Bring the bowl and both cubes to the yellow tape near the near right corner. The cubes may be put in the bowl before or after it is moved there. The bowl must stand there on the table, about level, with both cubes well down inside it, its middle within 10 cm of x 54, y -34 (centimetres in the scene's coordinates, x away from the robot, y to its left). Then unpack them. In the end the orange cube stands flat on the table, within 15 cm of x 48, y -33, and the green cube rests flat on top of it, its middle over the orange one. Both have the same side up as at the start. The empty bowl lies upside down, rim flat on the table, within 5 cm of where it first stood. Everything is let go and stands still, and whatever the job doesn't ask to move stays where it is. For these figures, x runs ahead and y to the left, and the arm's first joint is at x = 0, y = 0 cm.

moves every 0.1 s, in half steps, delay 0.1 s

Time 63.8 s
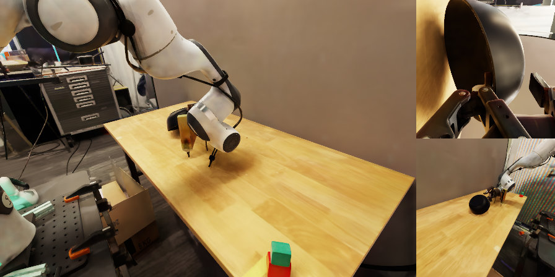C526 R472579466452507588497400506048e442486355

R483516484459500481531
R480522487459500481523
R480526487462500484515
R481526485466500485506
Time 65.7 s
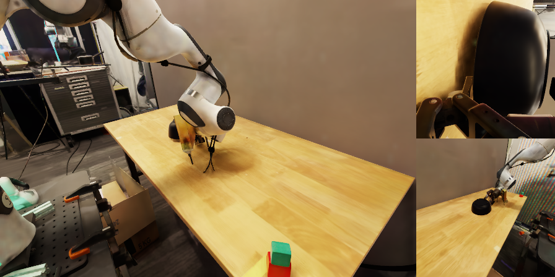C526 R472594463456542579481409538083e435479362

R495488497
R498490499
R499494498
hold
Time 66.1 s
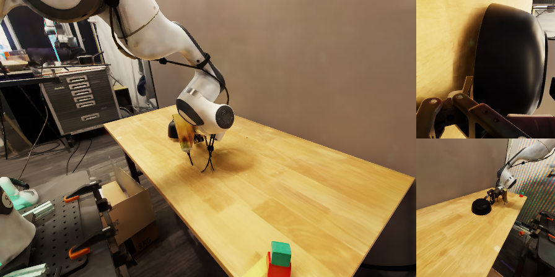C526 R471593463456543579480410538083e434477362

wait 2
R503502503
R503500503
R503500503
R503500503
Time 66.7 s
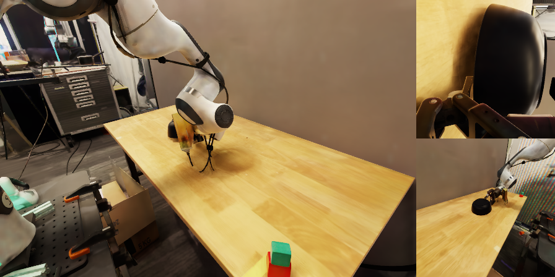C526 R471592462456543579480410538083e434477362

hold
hold
R509502487
R517502474
R528500452
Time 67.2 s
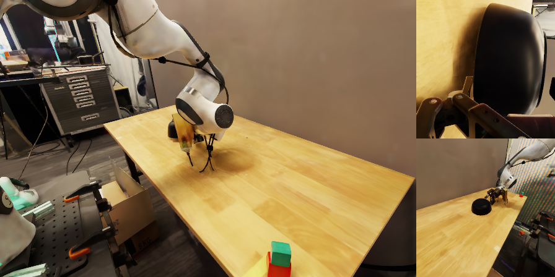C526 R471593462457543579481410538083e434477361

R535498434
R535480421
R533466413502492501500
R526444419502492501500
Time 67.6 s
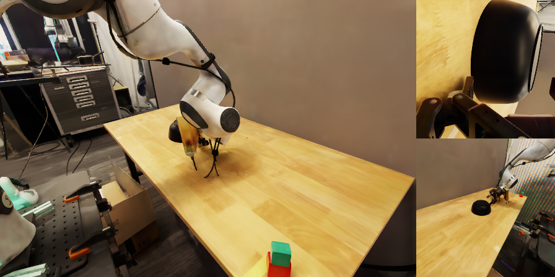C526 R478593454459544580481410540083e435476359

R520426425502492501500
R509424439501492502500
R501428446499492504500
R489450462499492504500
